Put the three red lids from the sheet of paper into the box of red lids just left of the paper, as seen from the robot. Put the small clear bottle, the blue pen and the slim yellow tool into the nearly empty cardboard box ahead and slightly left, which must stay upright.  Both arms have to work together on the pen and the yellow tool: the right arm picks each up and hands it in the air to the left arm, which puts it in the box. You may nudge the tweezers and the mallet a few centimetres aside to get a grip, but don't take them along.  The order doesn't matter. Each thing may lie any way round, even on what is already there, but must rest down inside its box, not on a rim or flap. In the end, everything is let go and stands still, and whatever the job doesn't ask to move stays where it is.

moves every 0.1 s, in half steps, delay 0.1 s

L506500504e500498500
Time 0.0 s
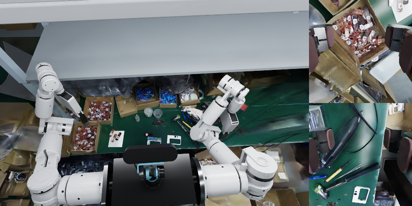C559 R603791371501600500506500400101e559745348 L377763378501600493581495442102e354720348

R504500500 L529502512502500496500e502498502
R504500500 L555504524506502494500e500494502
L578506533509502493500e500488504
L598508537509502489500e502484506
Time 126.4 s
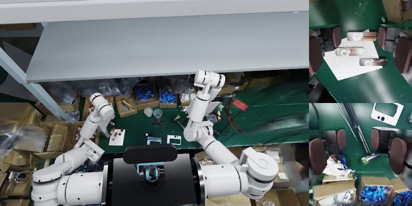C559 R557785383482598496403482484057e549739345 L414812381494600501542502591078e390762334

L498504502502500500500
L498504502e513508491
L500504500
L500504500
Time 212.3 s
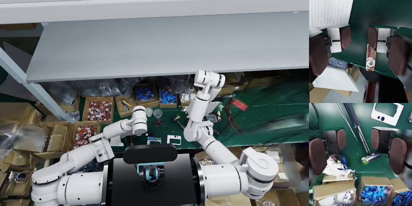C559 R557785383482598496403482484057e549739345 L448815362472596497594528520040e413753340

L500502496
L500500496
L500500496500502498500
hold
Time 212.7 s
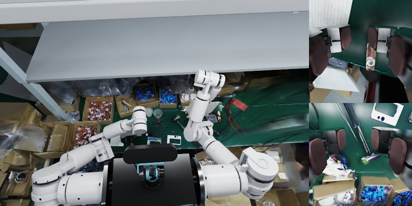C559 R557785383482598496403482484057e549739345 L448815362473596498594527519040e413753341

hold
hold
hold
L503500492
L503500484500498500500
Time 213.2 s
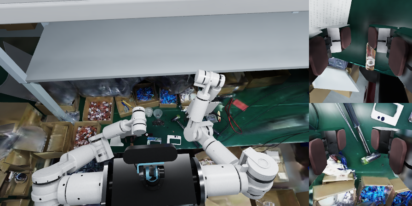C559 R557785383482598496403482484057e549739345 L448815361473596498595527519040e413753340

L505500480
L505500482
L503500490
L505500490
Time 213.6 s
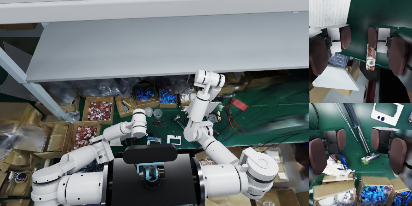C559 R557785383482598496403482484057e549739345 L448815358473596498594527519040e414755339

L505500488
L503500488500502500500e496496504
L500496494e493492510
L498492502
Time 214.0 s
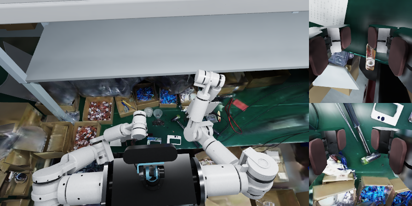C559 R557785383482598496403482484057e549739345 L449815355473596498594527519040e415755338

L500484502494500500500
L500480506492498497500
L502476502490496497500
L500474500488496497500e490466527
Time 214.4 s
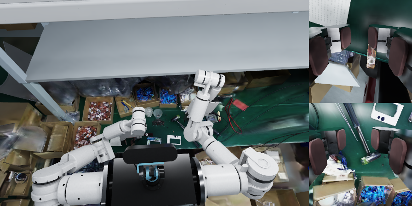C559 R557785383482598496403482484057e549739345 L449812356474596493595527519040e415753340

L502484500492498497500e484474523
L498494506
hold
hold
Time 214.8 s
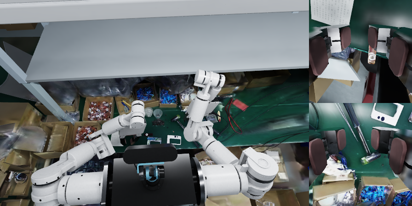C559 R557785383482598496403482484057e549739345 L449809356475596489594527519040e413748344

hold
L504506494498502496500e488500503
L515518479489506487500e457496511
L525524458479510477500e424488521
L528514440474510470500e402482524
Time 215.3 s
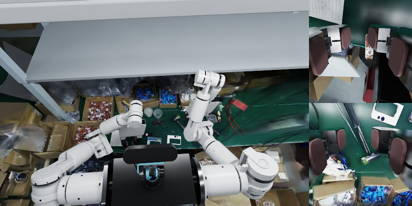C559 R557785383482598496403482484057e549739345 L453812351482597483597520513040e408748345

L526498434474506470500e398476521
L522486441478502474500e413474514
L510486463485500483500e443482508
L501494488494500494500e476494502
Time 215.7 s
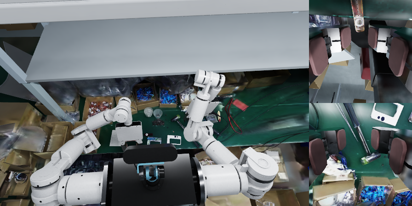C559 R557785383482598496403482484057e549739345 L459811338501594466600502507040e390744349

L496500500
hold
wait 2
L500512502502500500508
L498524504502500500508
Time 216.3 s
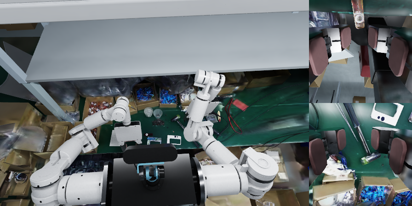C559 R557785383482598496403482484057e549739345 L459811338503594465600500507043e387744349

L498518504e519536479
L500520498e526544474
L507526492
L500516496
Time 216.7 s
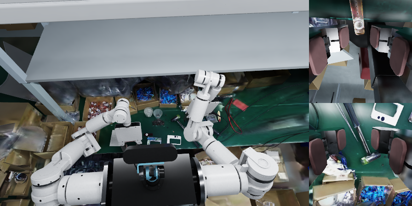C559 R557785383482598496403482484057e549739345 L459815338503594466600500507048e390749345

L500514494e517528481
L501522492e522538473
L505516490
L503516492
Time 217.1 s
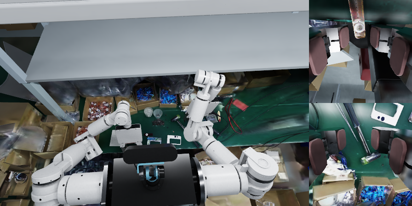C559 R557785383482598496403482484057e549739345 L459820337503594465600500507048e392754341

L501522492
L501518492500500500493e516526477
L500512494500500500493e522526477
L505506492500500500494
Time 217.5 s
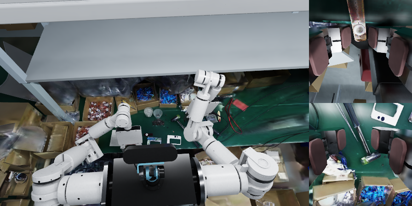C559 R557785383482598496403482484057e549739345 L459823336502594466600500507041e393758339

L500500498500500500494
hold
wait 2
L502500500500500500494
L502500500500500500494
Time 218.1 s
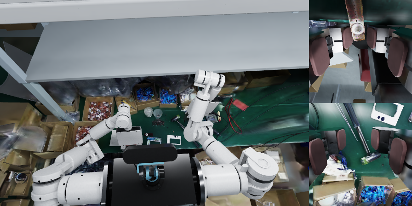C559 R557785383482598496403482484057e549739345 L459824336503594466600500507033e394759337

hold
hold
hold
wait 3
L500500500500500500492
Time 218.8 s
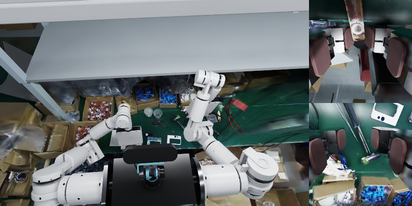C559 R557785383482598496403482484057e549739345 L459824336503594466600500507029e394759337

L500500500500500500492
hold
hold
hold
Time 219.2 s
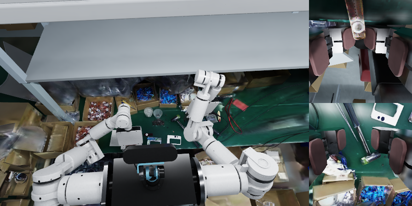C559 R557785383482598496403482484057e549739345 L459824336503594466600500507021e394759337

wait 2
L498492500
L500484500
L502478502
L500474502
L500472504e518496503
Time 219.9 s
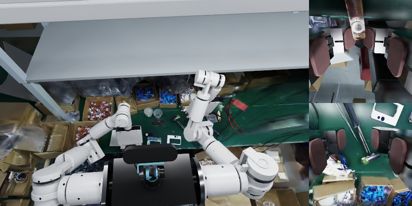C559 R557785383482598496403482484057e549739345 L459820335502594465600500507021e395758338

L500472504e518494505
L504482500
L502482502
L500476502
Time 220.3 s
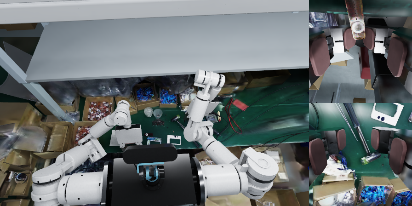C559 R557785383482598496403482484057e549739345 L459815336503594465600500507021e397757339

L502472504
L500472504
L500482502
L502494502e493490510
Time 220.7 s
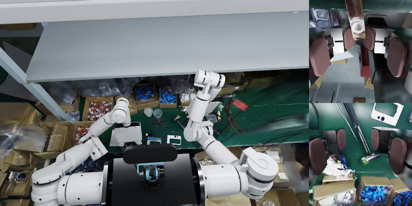C559 R557785383482598496403482484057e549739345 L459810336503594465600500507021e399755341

Le491492507
hold
hold
hold
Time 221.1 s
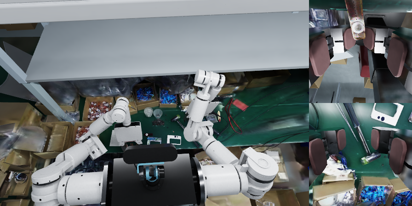C559 R557785383482598496403482484057e549739345 L460809336503594466600499507021e398753343

L486500503500504502500e494494506
L451496515502518506500e477480517
L406490530505532510500e456460529
L371480540505540514500e436444536
L347468544501546518500e427428539
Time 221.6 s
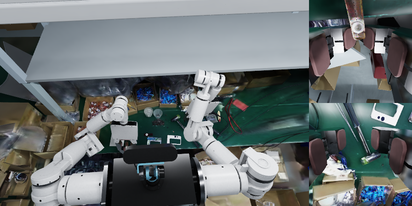C559 R557785383482598496403482484057e549739345 L445808340492594468599505489021e392747346

L337456545497546518500e424420535
L343448540495542518500e426420527
L362444531493534518500e437424520
L394450523493526514500e451438513
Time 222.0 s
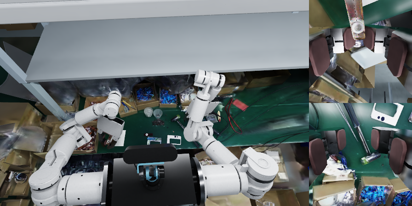C559 R557785383482598496403482484057e549739345 L412798348469591471588516456021e377732353

L437470514495514508500e468462506
L476488504e486486501
L494498500
L500500500
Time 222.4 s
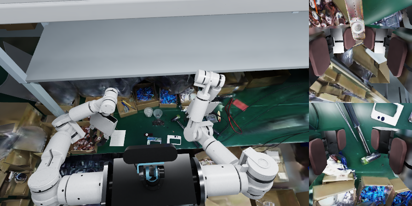C559 R557785383482598496403482484057e549739345 L400793350462588472583519447021e371724354

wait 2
L486502505500502500500e486498497
L447504515500508502500e462494492
L404506524500512506500e439490484
L384504524497514508500e427486477
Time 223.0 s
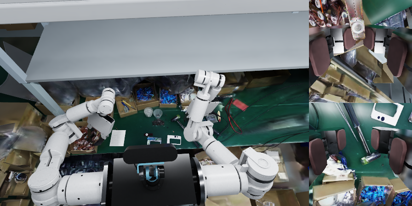C559 R557785383482598496403482484057e549739345 L392793352460588473580519443021e366723353

L393500517495512508500e435484478
L427498509498508506500e457488485
L472498504e484496493
L494500502
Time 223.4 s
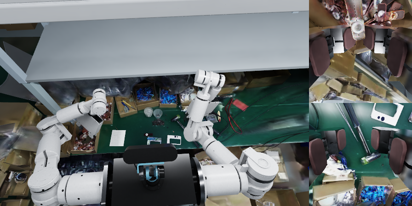C559 R557785383482598496403482484057e549739345 L373793356454585474574522437021e354721349

L500500500
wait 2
L500512500
L498524500
L498528498e513554487
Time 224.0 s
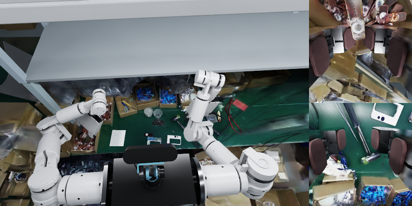C559 R557785383482598496403482484057e549739345 L373794356454585475574522437021e354722349

L498528498e519564485
L504532494
L500528498
L498526500
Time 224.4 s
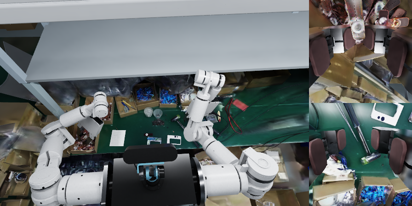C559 R557785383482598496403482484057e549739345 L373800356454585475574522437021e356731346

L498528498e513542485
L498518498e517544485
L504514496
L502514500
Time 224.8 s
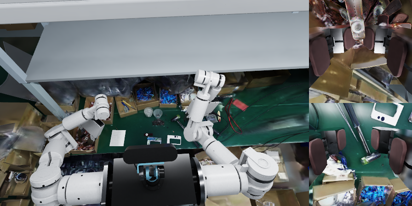C559 R557785383482598496403482484057e549739345 L373806356454585475574522437021e358737344

L500508500500500500517
L500502498500500500517e506510496
Le506510496
hold
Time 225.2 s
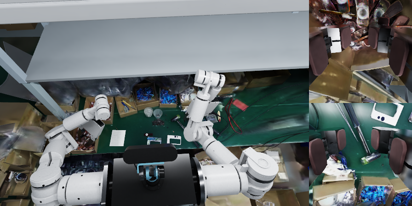C559 R557785383482598496403482484057e549739345 L372807356454585475574522437038e358738343

hold
hold
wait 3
L500498500500500500512
L500496500500500500512
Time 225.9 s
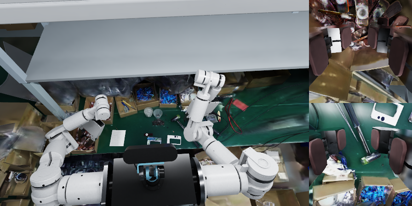C559 R557785383482598496403482484057e549739345 L373807356454585475574522437042e358739343

L500486500500500500505
L502476500
L502472502
L502474502
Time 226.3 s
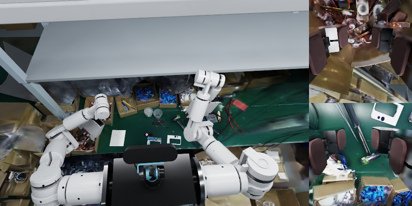C559 R557785383482598496403482484057e549739345 L373804356454585475574522436053e359738344

L502474502
L502472500
L502472500
L502472502
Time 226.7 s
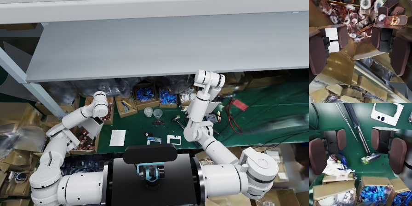C559 R557785383482598496403482484057e549739345 L373798356454585475574522436053e360735346

L502472502e491464513
L502472500e487458513
L498470502
L498484502
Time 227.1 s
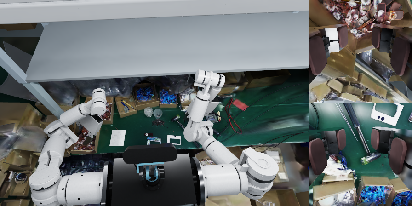C559 R557785383482598496403482484057e549739345 L374792356454585475574521436052e359730348

L500496502
Le494488502
Le494488502
hold
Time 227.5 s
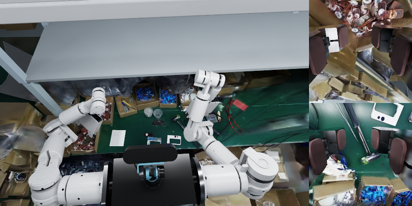C559 R557785383482598496403482484057e549739345 L374790356454585475574521436052e359728349

hold
hold
hold
hold
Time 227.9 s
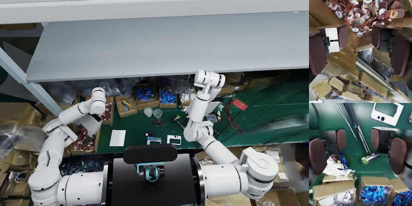C559 R557785383482598496403482484057e549739345 L374790356454585475574522436052e359728349

hold
hold
hold
hold
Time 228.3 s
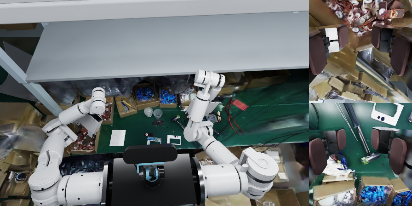C559 R557785383482598496403482484057e549739345 L374790356454585475574522436052e359728349

hold
hold
hold
hold
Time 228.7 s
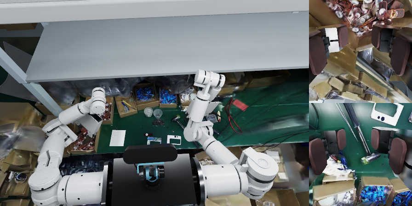C559 R557785383482598496403482484057e549739345 L374790356454585475574522436052e359728349

done
